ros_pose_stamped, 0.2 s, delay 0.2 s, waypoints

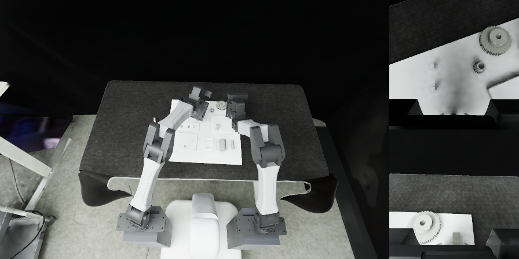R 580 -168 23, 88 -1 -47, 0 -100 1, 35. L 524 22 25, 50 -22 -84, -40 -92 0, 33. Camera -122 18 969, 52 2 -85, 3 -100 -1
right_pose: {position: {x: 0.5799, y: -0.1677, z: 0.0233}, orientation: {x: 0.857, y: 0.001, z: 0.516, w: 0.004}}
right_gripper: {position: 0.0355}
left_pose: {position: {x: 0.5244, y: 0.0216, z: 0.0248}, orientation: {x: 0.939, y: -0.195, z: 0.278, w: 0.059}}
left_gripper: {position: 0.0330}

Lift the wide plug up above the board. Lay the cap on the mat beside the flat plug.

right_pose: {position: {x: 0.5816, y: -0.1730, z: 0.0222}, orientation: {x: 0.856, y: 0.002, z: 0.518, w: 0.004}}
right_gripper: {position: 0.0352}
left_pose: {position: {x: 0.5248, y: 0.0215, z: 0.0248}, orientation: {x: 0.938, y: -0.195, z: 0.279, w: 0.061}}
left_gripper: {position: 0.0323}
